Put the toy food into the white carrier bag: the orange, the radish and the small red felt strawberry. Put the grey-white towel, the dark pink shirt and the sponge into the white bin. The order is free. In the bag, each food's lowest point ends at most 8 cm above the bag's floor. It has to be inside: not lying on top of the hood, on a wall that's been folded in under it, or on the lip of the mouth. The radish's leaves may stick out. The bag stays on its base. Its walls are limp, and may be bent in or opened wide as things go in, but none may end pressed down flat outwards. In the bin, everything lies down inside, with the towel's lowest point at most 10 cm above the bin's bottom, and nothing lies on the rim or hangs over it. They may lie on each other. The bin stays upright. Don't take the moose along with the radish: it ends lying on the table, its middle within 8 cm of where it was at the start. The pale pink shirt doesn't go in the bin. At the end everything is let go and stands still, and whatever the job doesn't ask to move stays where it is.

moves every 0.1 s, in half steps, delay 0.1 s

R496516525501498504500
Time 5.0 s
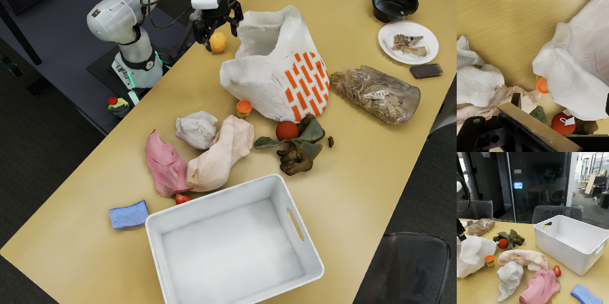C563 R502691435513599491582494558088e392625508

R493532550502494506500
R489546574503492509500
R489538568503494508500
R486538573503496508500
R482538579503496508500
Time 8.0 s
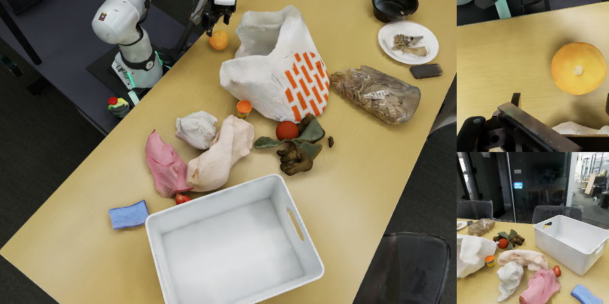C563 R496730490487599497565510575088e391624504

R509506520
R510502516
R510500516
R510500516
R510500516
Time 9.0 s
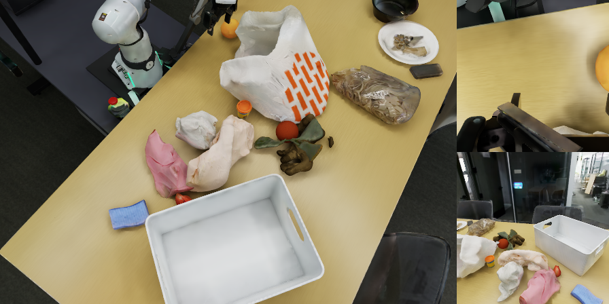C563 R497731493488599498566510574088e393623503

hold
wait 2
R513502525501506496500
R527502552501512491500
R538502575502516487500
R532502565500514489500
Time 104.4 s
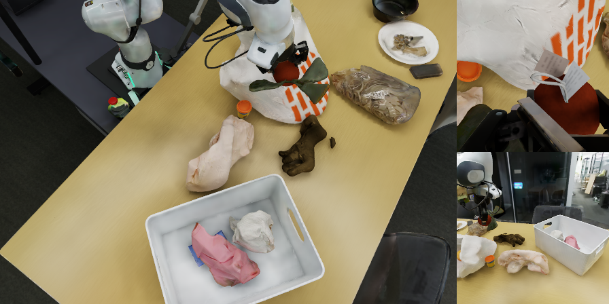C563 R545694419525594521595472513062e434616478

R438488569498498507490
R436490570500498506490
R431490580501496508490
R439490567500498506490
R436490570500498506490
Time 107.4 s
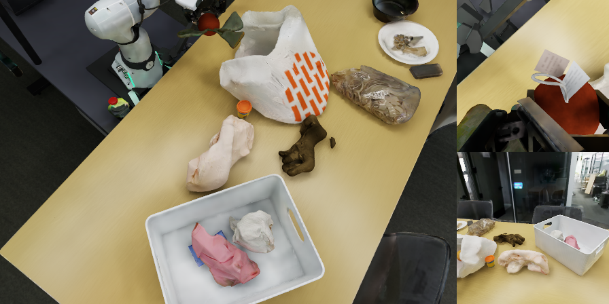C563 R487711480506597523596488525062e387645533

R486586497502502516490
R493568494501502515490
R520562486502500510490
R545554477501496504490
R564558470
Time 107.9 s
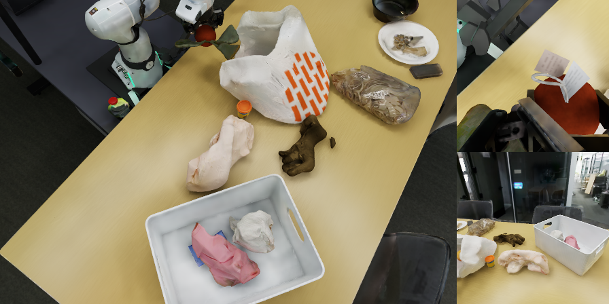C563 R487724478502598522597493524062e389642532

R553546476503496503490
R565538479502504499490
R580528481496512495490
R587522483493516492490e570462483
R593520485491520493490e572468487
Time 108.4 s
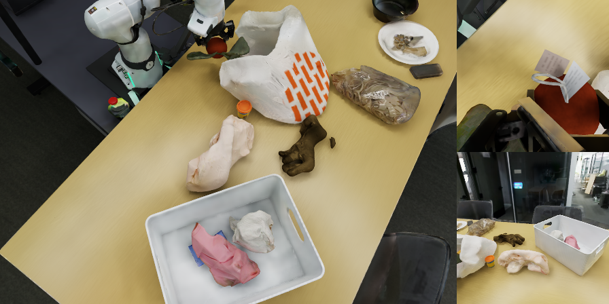C563 R498732472506598519597489522062e400634528

R599520485489526493490
R593516487489526493490
R598518490491526493490
R597518492490526491490
R593516494493526492490
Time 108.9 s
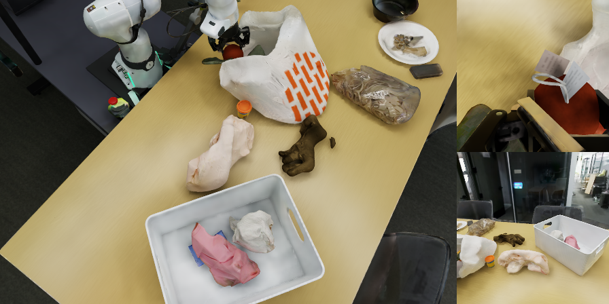C563 R513735468516598508598484510062e410631527

R572512499496520495490
R565510502499516496490
R560508501498516494490
R556508503498514494490
R551506505499514496490
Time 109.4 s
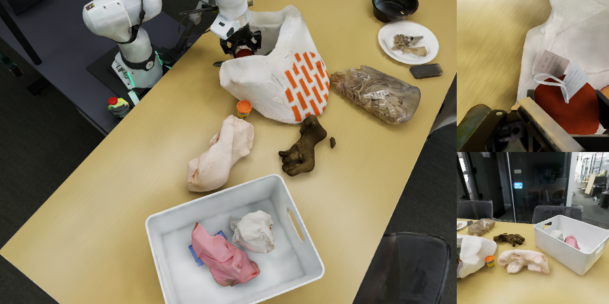C563 R523738465520598501598480502062e417628525

R545504507501512496490
R543504508501510496490
R541502506501510497490
R539504507501510497490
R539502507501510497490
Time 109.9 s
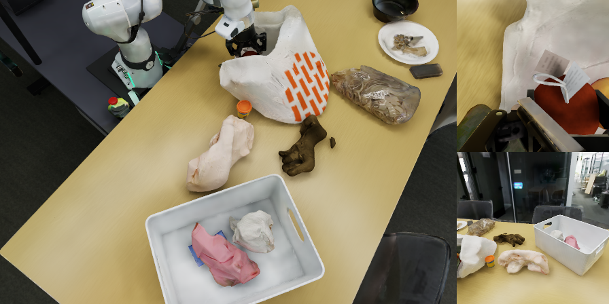C563 R527739464522598498597478498062e421627524

R535502508501508497490
R529500511501506497526
R524498513504504499526
R520498514504504499526
R519498512504504499520
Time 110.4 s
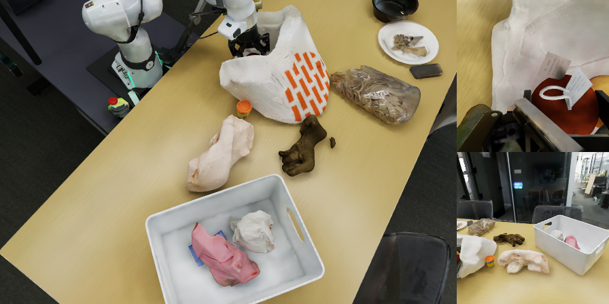C563 R529740464523597497597477496077e423627523

R517498513504504499511
R515498512
R511500507
R506500504
hold
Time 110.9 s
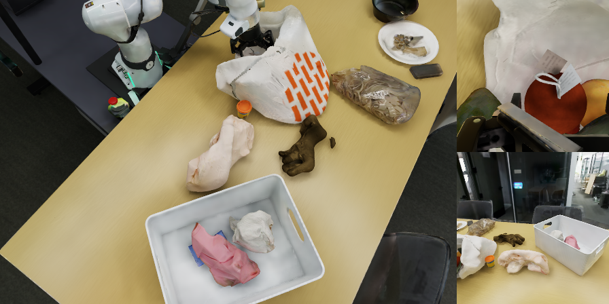C563 R532739466524597498597476494088e424626522

hold
hold
hold
hold
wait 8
R472486504499498503500
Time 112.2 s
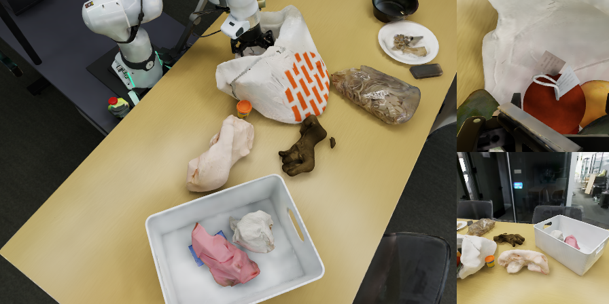C563 R532739466523597499597477494088e423627523

R447472511497498503500
R424462519498496505500
R398442524494492507500
R380428527492490507500
R372412521486486509500
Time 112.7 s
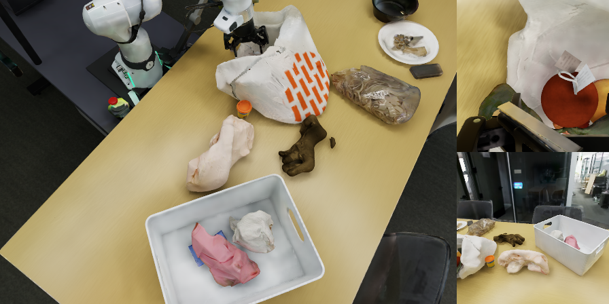C563 R521733468519598497598480498088e412632528

R370402518484482510500
R371398513483480511500
R373396512483478511500
R406428511489484506500
R440460511496488501500
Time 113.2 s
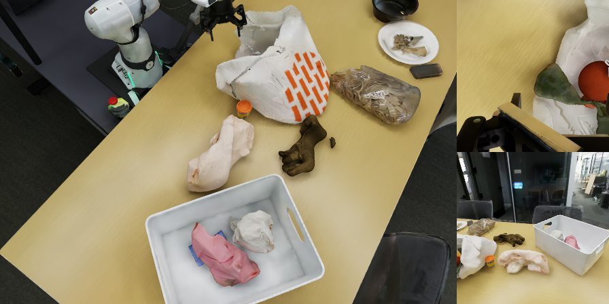C563 R501715469513598487599489510088e391647537

R467490510501492502500
R479504506505492502500
R484506508508492504500
R486506509508492504500
R491504510507492502500
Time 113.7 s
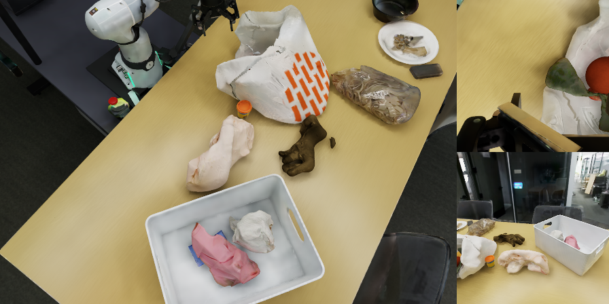C563 R498714469513598486599489512088e385653539

R495502508504494501500
R498500507
R500500506
R501500504
hold
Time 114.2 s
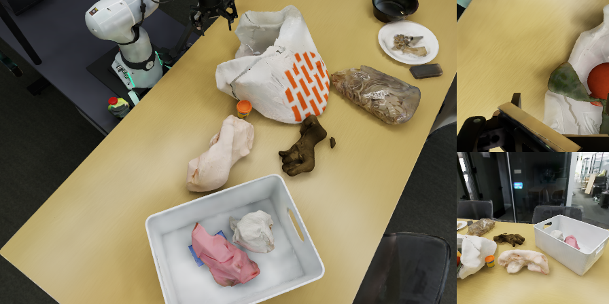C563 R497714470513598488598489514088e384653538

hold
hold
hold
hold
hold
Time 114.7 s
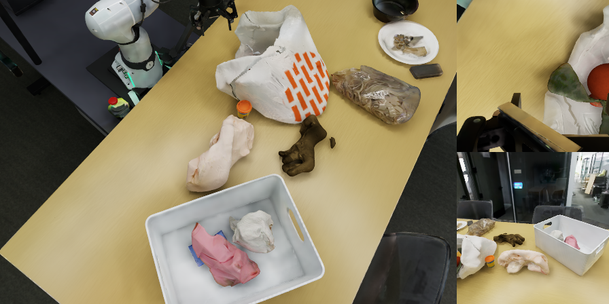C563 R497714470513598488598489514088e384653538

hold
hold
hold
hold
hold
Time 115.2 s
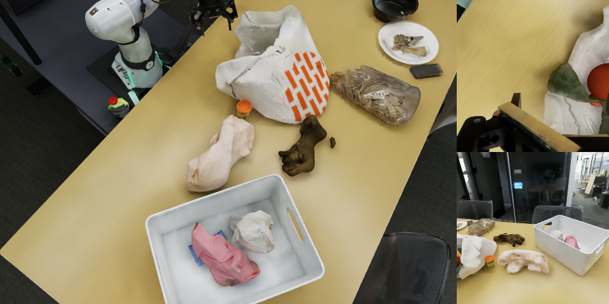C563 R497714470513598488598489514088e384653538

hold
hold
hold
hold
hold
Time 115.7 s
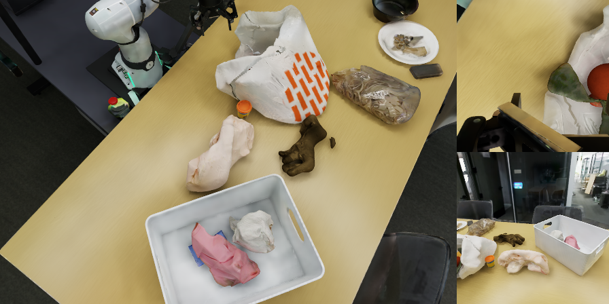C563 R497714470513598488598489514088e384653538

done
